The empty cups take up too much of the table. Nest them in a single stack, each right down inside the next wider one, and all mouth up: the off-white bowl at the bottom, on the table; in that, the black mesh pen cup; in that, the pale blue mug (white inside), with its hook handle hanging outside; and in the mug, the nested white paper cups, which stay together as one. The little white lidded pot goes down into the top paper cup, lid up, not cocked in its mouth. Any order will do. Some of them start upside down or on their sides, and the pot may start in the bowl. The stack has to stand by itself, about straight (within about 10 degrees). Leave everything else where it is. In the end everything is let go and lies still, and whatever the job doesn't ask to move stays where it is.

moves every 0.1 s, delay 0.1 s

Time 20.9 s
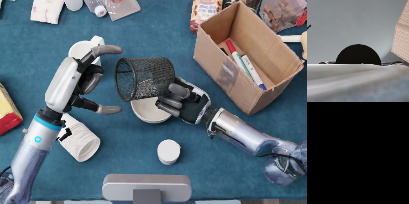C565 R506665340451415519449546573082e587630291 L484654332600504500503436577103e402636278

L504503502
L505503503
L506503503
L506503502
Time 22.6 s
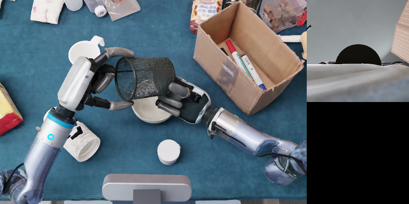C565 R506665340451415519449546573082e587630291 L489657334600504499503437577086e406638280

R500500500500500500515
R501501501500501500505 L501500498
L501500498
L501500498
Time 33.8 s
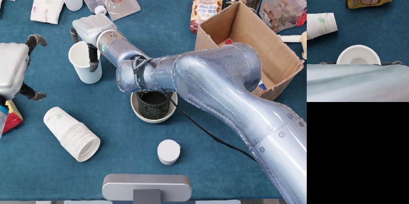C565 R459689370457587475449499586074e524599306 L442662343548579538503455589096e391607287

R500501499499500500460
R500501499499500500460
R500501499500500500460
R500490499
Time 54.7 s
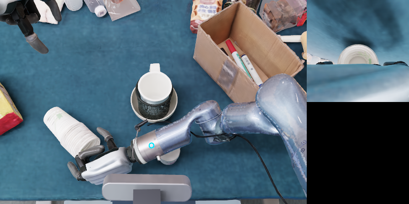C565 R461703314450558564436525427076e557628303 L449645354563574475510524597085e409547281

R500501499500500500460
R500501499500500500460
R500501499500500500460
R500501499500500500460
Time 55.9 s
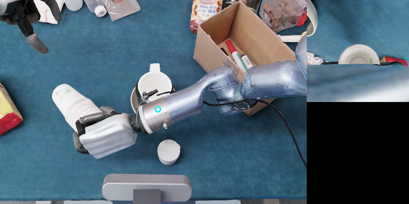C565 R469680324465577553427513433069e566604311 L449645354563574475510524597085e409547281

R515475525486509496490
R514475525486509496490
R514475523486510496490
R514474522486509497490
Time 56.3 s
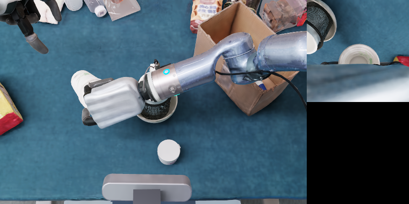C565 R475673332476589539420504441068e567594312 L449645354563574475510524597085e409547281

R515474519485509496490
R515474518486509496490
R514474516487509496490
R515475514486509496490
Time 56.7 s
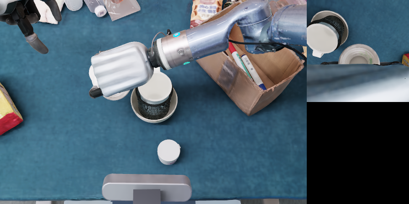C565 R483662340488598516411497455068e566583312 L449645354563574475510524597085e409547281

R514475512486509496490
R514475511486509496490
R514475509486509496490
R515475508487509496490
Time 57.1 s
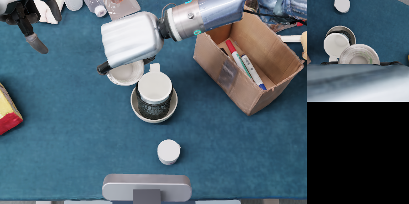C565 R489653343496600493405494469068e566575310 L449645354563574475510524597085e409547281

R515475506487509497490
R515475505486509496490
R515476503485509496490
R515477501486508496490
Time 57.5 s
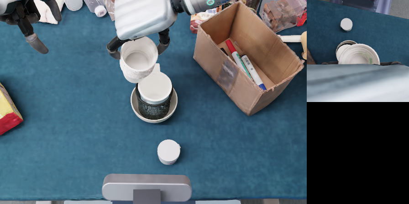C565 R495645344500596473402495483068e565571309 L449645354563574475510524597085e409547281

R515485500486508496490
R514492500488507496490
R509498500493504498490
R503503500497501499490
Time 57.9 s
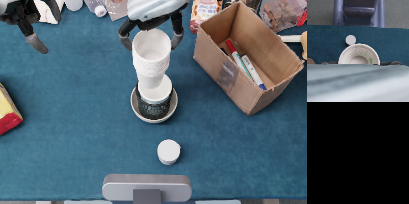C565 R502640344501589454400499496068e565570309 L449645354563574475510524597085e409547281

R501507500
R501508500499501500490
R501507500
R501506500
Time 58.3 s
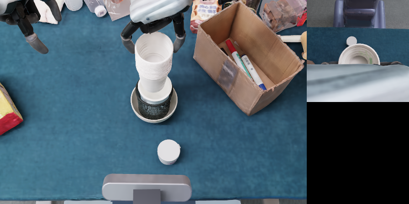C565 R502643344501588452400500498068e564571309 L449645354563574475510524597085e409547281

R500506500499501500490
R500505500
R499502500
hold
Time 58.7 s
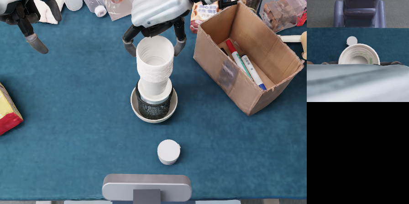C565 R503645344501587451400500498068e564573310 L449645354563574475510524597085e409547281

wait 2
R499507503499500501490
R500515505
R500524502
R500527500
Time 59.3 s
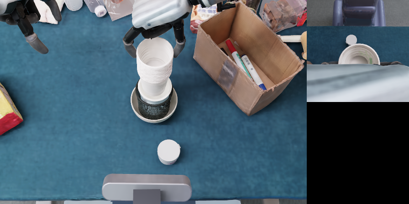C565 R503651346501587450400500498068e564578311 L449645354563574475510524597085e409547281

R499518500
R499514501
R499515502
R500516500
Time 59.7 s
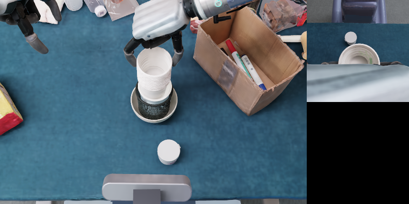C565 R503659345500587450400500498068e564583312 L449645354563574475510524597085e409547281

R500512500
R500507501
R499505501
R499506501
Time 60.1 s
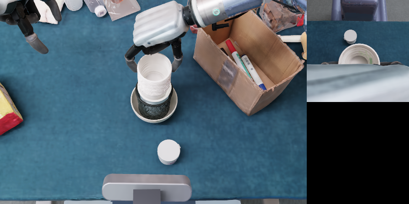C565 R503663345500587450400500499068e563587313 L449645354563574475510524597085e409547281

R500507501
R500507500
R500506500
R500504500
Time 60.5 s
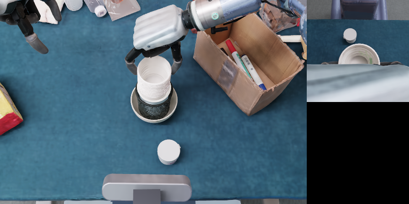C565 R502666345500587450400500499068e563589313 L449645354563574475510524597085e409547281

R500502500500500501534
R499500500500500501534
R500500500500500500521
R500499501500499500506
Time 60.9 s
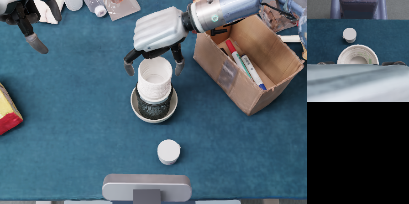C565 R503667345500586450400499499090e563590313 L449645354563574475510524597085e409547281

hold
hold
hold
hold
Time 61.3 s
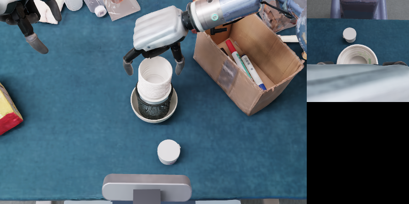C565 R502666346500587450400499498091e563590313 L449645354563574475510524597086e409547281

hold
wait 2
R500490498
R500480497
R503484487505501500483
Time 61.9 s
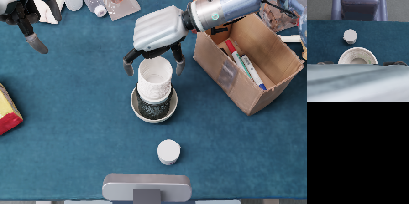C565 R503663344501586449400499497091e565585312 L449645354563574475510524597086e409547281

R506493473508501500483
R508496473505502500493
R508501478506503500500
R508508473507502500500
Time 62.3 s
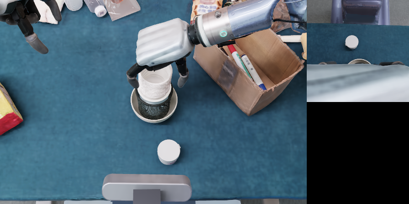C565 R505662333501591460400499497080e573573307 L449645354563574475510524597086e409547281

R508509471506502500500
R508514475505502500500
R508520476504502500500
R507521476504502500500
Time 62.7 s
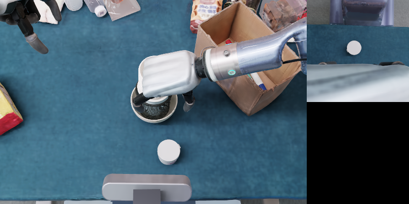C565 R508668321501595469400500497080e582572304 L449645354563574475510524597086e409547281

R505525481503503500500
R504530484502502500500
R504531485
R502529489500502500500
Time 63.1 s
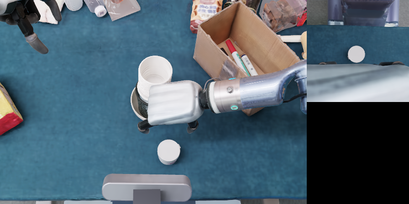C565 R510680314501596473400500498080e589581302 L449645354563574475510524597086e409547281

R501526495
R501522497
R500518498
R501515498
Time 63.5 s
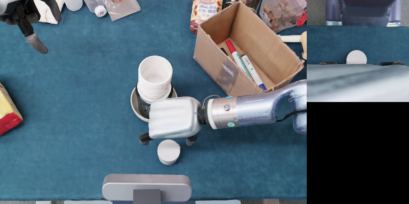C565 R510689312500597474400500499080e591590303 L449645354563574475510524597086e409547281

R501512498
R500509499
R500508500501500500500
R501508500
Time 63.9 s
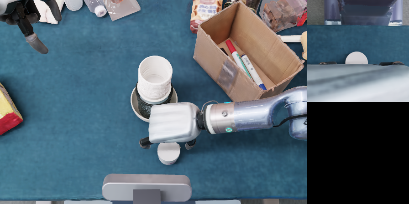C565 R510693311500597474400500499080e590594303 L449645354563574475510524597086e409547281

R500508500
R500508500
R500505500
R501502500
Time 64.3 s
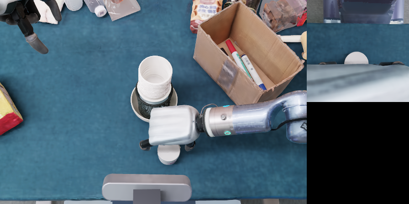C565 R510696311500597475400500499080e590597303 L449645354563574475510524597086e409547281

hold
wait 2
R501507500
R503514501499499500500
R502517500
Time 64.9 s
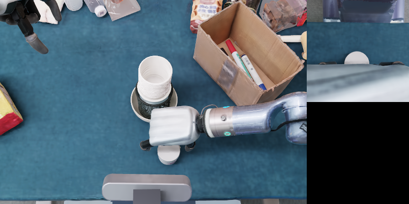C565 R511699312500596474400500499080e590600303 L449645354563574475510524597086e409547281

R500516500
R499509498
R500503499
hold
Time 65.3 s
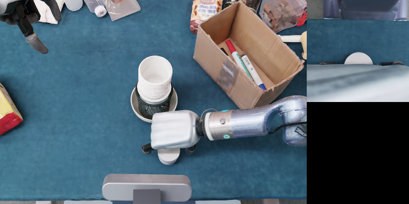C565 R511703312501596474400500498080e588603303 L449645354563574475510524597086e409547281

hold
R499500500500500501460
R499500500500500501460
R500500499500500500460
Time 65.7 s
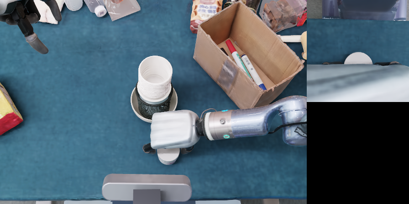C565 R511703312500597474400499498059e588603303 L449645354563574475510524597086e409547281

R500500500500500500460
R500500500500500500460
R500489500
R501477500
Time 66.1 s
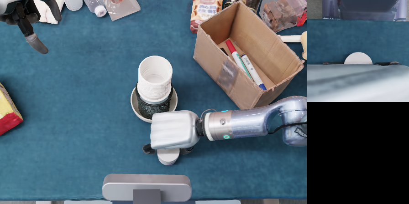C565 R511703311500596474400500498059e589602303 L449645354563574475510524597086e409547281

R499460503
R500449503
R499443504
R501444504
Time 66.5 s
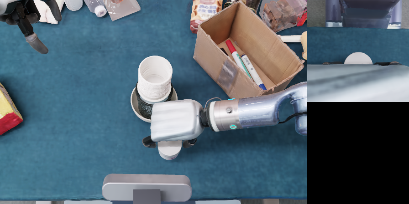C565 R511683311500596473400499498059e590584301 L449645354563574475510524597086e409547281

R501443505501501499490
R500442505
R497448517502500498490
R496455527502500497490
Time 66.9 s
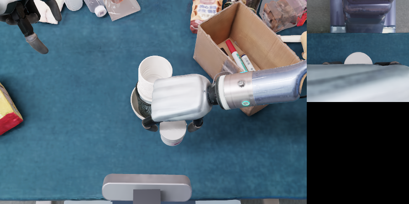C565 R511660314501596471400501500059e588565296 L449645354563574475510524597086e409547281

R493468533503499499490
R490480532503498501490
R490487530
R492491518
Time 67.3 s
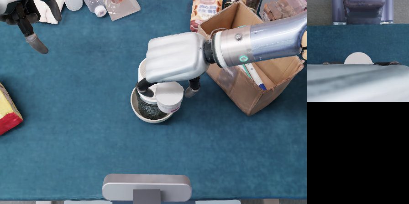C565 R508650328501596473400502501059e581557296 L449645354563574475510524597086e409547281

R493493517
R492494521500498501490
R492494522
R493496514
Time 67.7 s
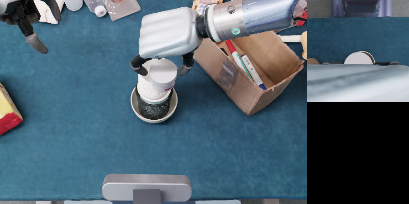C565 R506647336501597474400501500059e577559299 L449645354563574475510524597086e409547281

R495496512
R497497508
R497500506
R497503506500499501490
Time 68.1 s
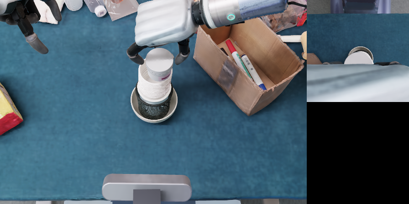C565 R504646340501597474400501499059e574560301 L449645354563574475510524597086e409547281

R497503506
R498503505
R497502505
R497503505
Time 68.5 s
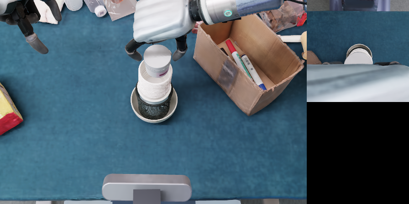C565 R503648343500597474400500499059e573563303 L449645354563574475510524597086e409547281

R498502504
hold
hold
hold
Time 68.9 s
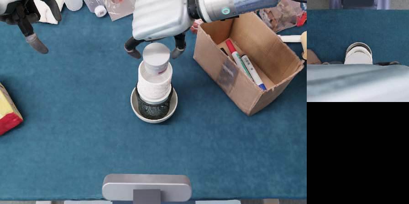C565 R503648344500597474400500499059e573564304 L449645354563574475510524597086e409547281

hold
R499506498500499502490
R499513498501500503490
R500517498
R500516499
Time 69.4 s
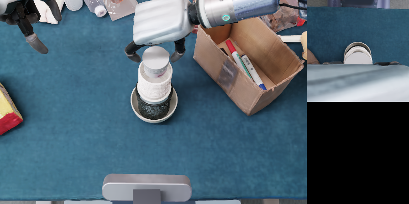C565 R503652344499597475400498498059e573567305 L449645354563574475510524597086e409547281

R499513500
R499510501
R499506501
R500506501
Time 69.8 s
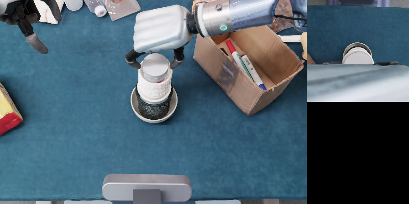C565 R503657343498597475400498498059e574570306 L449645354563574475510524597086e409547281

R499506501
R500507501
R500506502
R500505502
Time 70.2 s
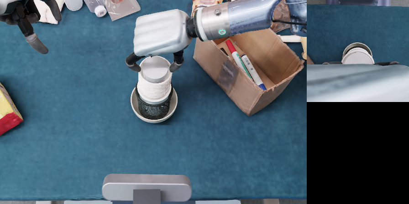C565 R503660343498597475400498498059e574572307 L449645354563574475510524597086e409547281

R499502501
hold
R499500501500500500524
R500500501500500500524
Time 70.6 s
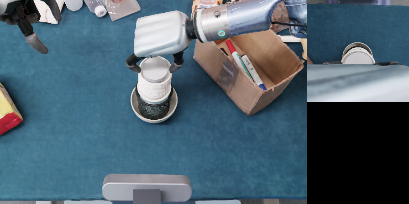C565 R503660343498597475400498498059e574573307 L449645354563574475510524597086e409547281

R500500501500500500517
R500500500500500500505
hold
hold
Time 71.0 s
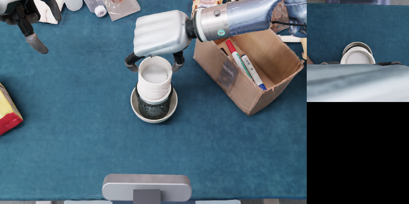C565 R503660344498597475400498498069e574572307 L449645354563574475510524597086e409547281

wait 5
R503490500
R506480500
R518480502
R530486501
